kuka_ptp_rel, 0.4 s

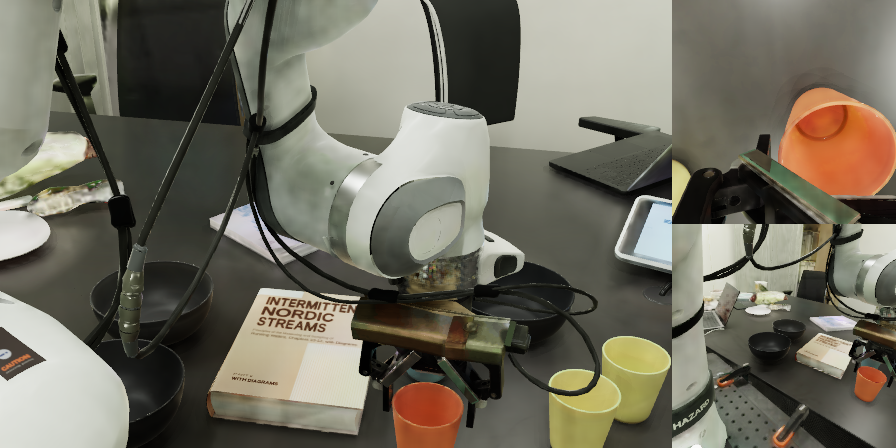R joints -9 18 -8 -142 4 160 -27, 451 -146 72, 0 -1 -100, -10 99 -1, 87. Camera -198 -314 621, 83 35 -43, 39 -92 0

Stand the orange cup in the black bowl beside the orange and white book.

PTP_REL {A1 0.00, A2 -0.09, A3 0.08, A4 -0.05, A5 -0.06, A6 -0.16, A7 0.10}
GRIP(83.6)
